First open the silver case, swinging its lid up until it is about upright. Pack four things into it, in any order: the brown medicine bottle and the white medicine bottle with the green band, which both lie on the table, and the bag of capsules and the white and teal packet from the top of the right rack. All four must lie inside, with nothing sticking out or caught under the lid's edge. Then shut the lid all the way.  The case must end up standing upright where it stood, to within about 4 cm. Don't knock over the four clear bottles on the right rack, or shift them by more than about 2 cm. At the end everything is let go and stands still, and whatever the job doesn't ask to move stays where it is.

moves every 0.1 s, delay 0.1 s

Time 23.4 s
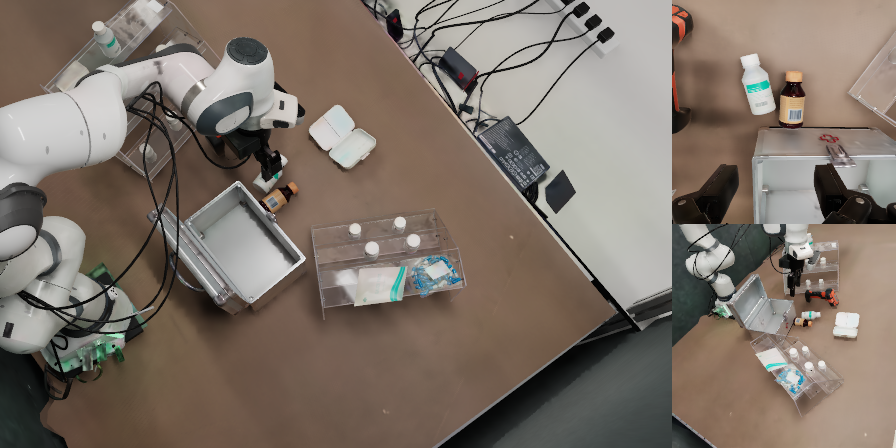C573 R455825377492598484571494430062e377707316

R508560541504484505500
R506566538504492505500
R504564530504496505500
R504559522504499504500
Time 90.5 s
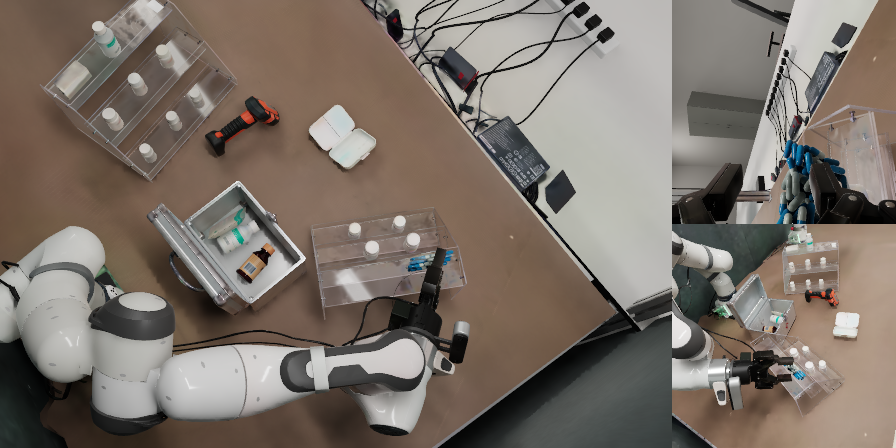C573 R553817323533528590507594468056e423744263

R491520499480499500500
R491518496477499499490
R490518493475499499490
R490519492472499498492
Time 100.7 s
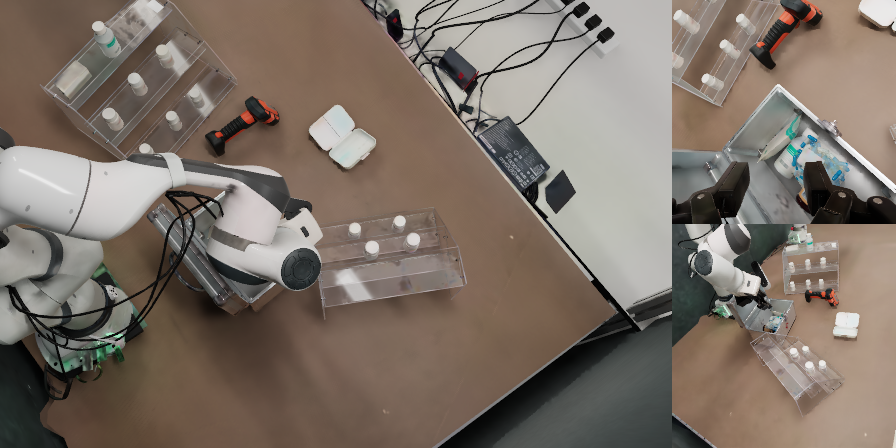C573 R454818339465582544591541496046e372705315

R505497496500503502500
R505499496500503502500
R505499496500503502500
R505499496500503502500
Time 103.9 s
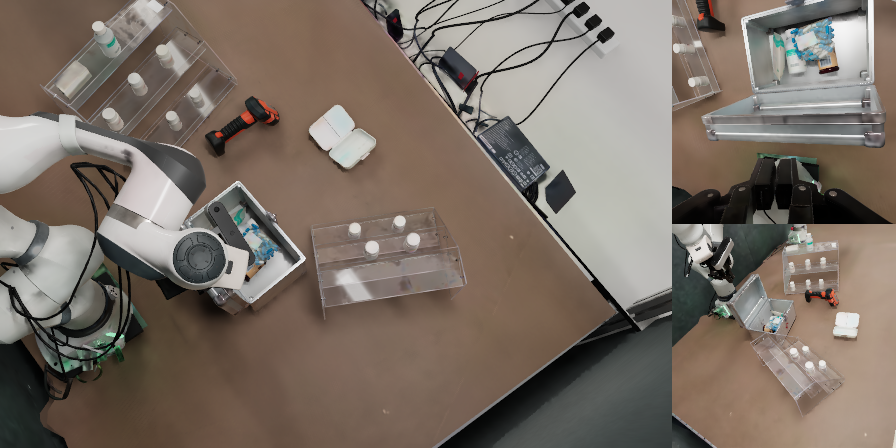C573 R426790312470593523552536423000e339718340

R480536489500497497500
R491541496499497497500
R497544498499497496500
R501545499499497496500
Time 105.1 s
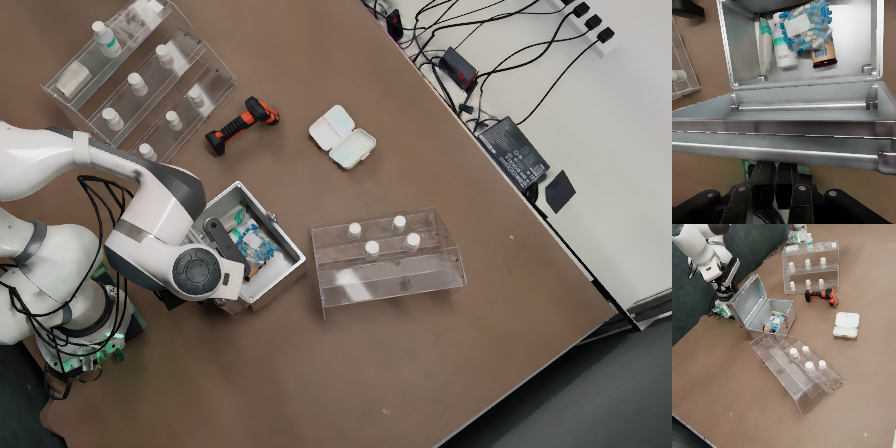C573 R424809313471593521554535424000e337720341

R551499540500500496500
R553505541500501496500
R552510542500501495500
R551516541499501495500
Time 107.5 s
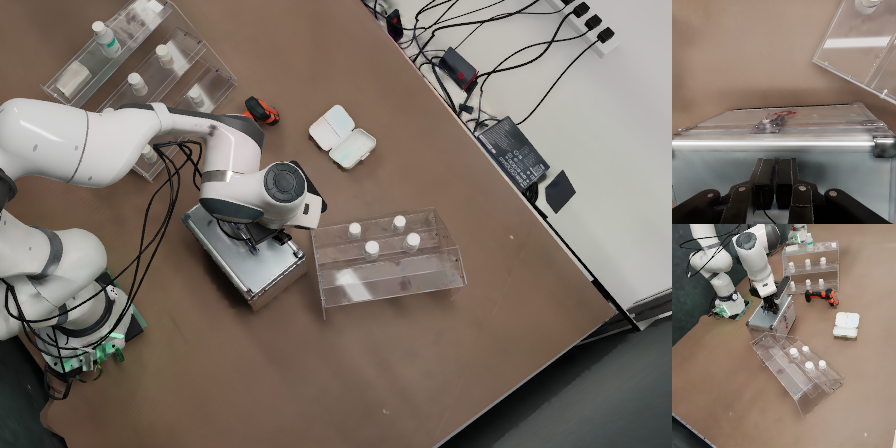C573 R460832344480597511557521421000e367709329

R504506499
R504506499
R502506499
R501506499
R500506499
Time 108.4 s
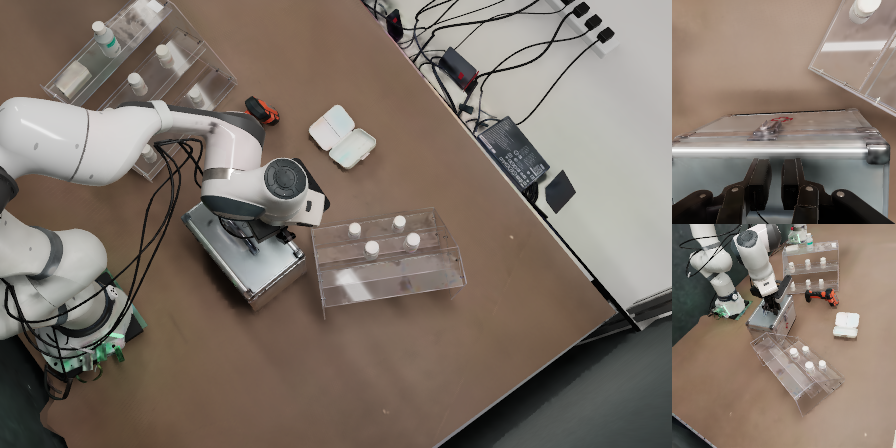C573 R463831345482598511558519421012e368709329

R512444511500500501540
R510442510499500501540
R508442510499500501534
R507443510499500501527
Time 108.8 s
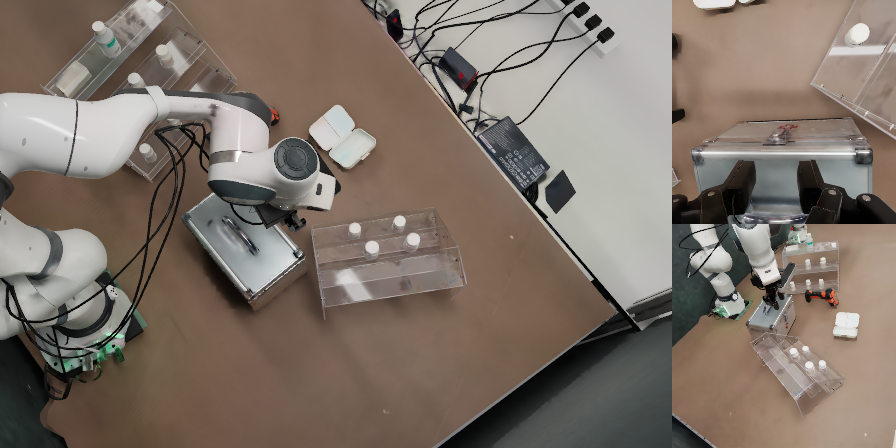C573 R468817349482598511558520421039e367709329

R503458507499500501520
R498472503499500501514
R495485500499500501507
R493491497
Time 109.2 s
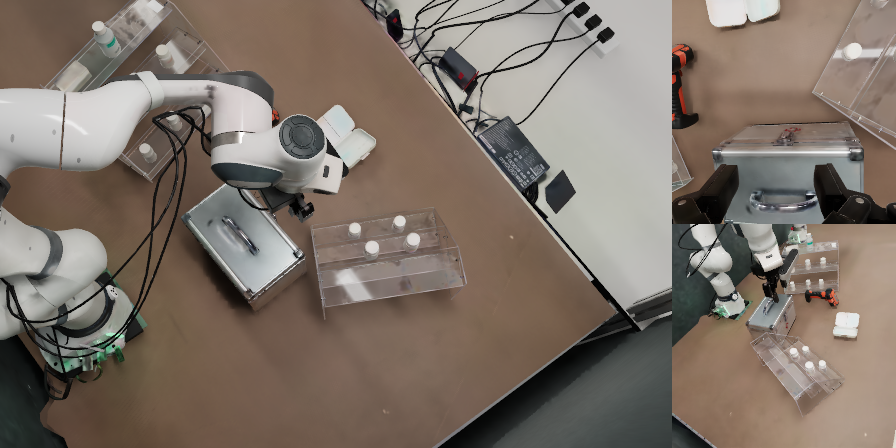C573 R471807352483598511558519421062e367708329

R492493497
R492493497
R494493498
R496494499
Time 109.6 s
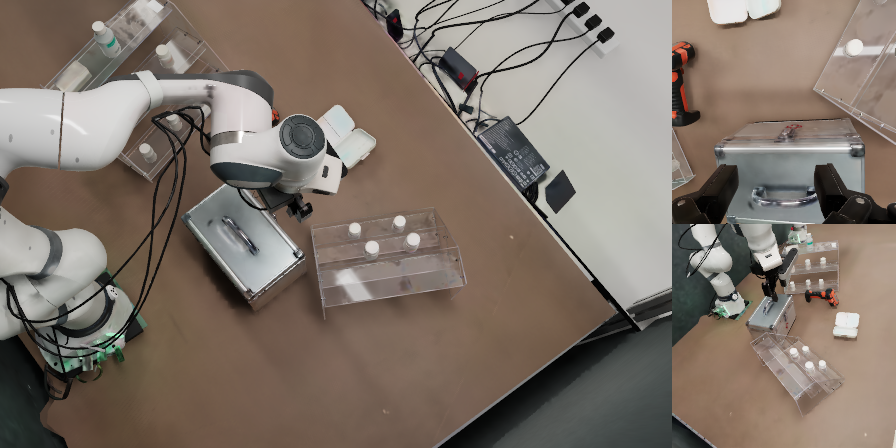C573 R470806352482598511557520421062e367709329

R498496500
hold
hold
hold
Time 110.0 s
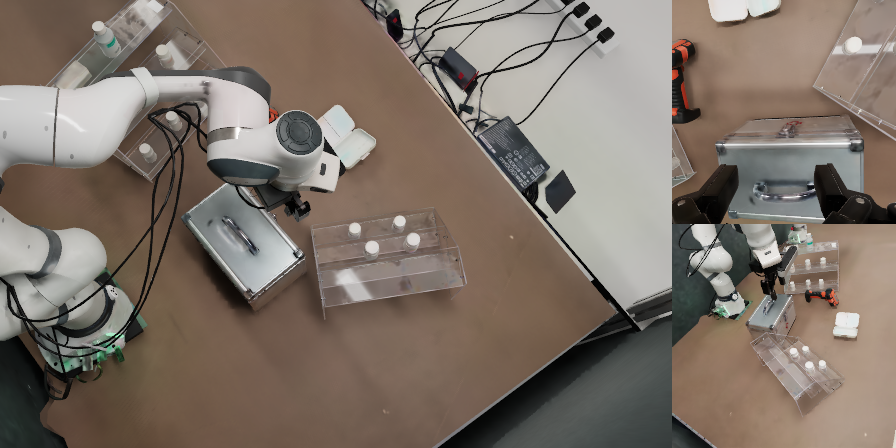C573 R469804351482598510558518420062e366709329

hold
hold
hold
hold
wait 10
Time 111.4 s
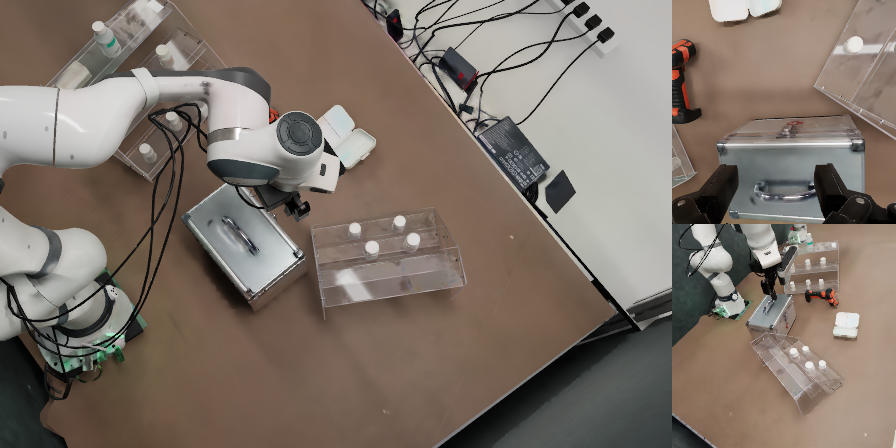C573 R469805352482598510557519420062e366709329

hold
hold
hold
hold
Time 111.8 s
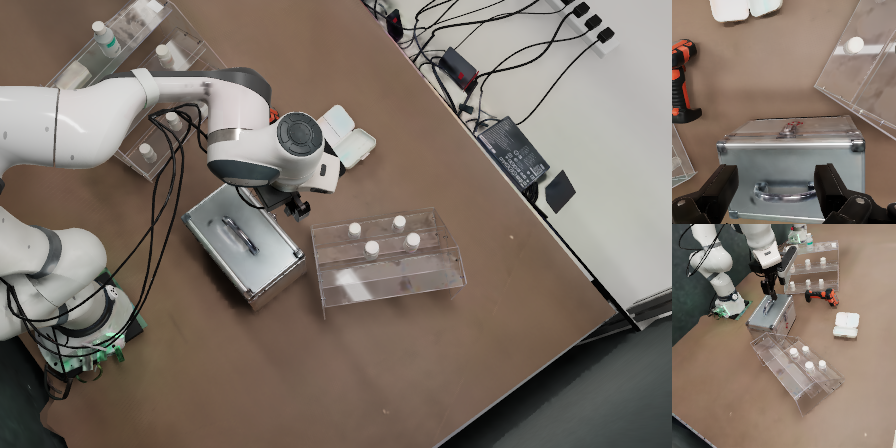C573 R469805351482598511558519421062e366709329

hold
hold
hold
hold
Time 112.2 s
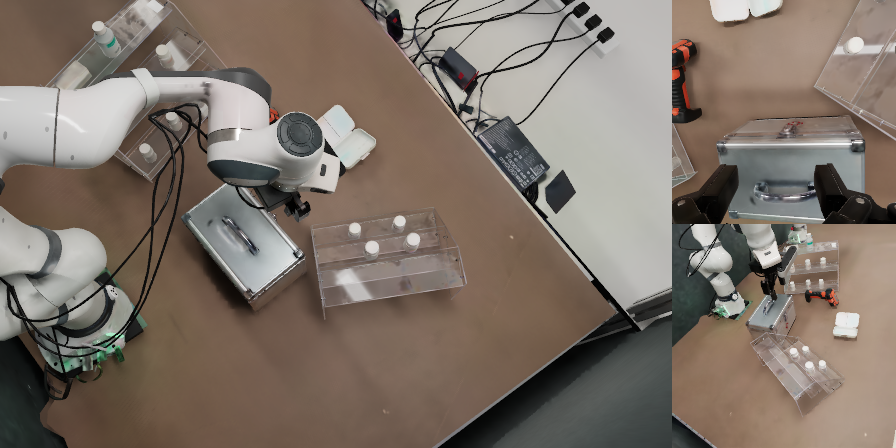C573 R469805351482598511558519421062e366709329

hold
hold
hold
hold
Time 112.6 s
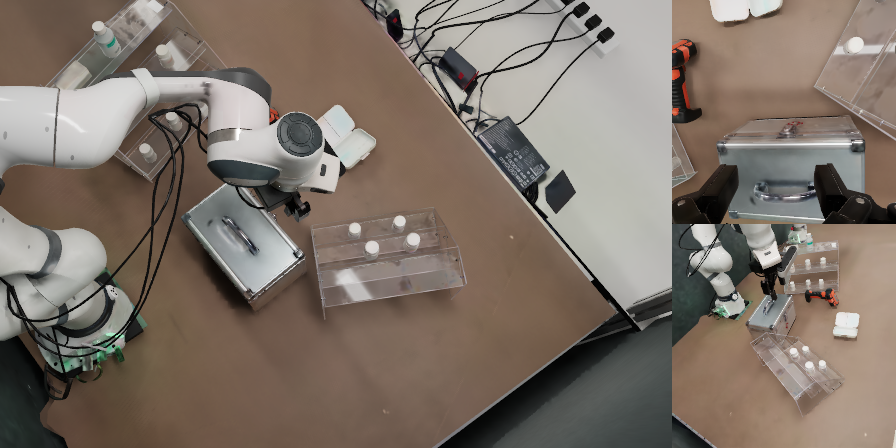C573 R469805351482598511558519421062e366709329

done
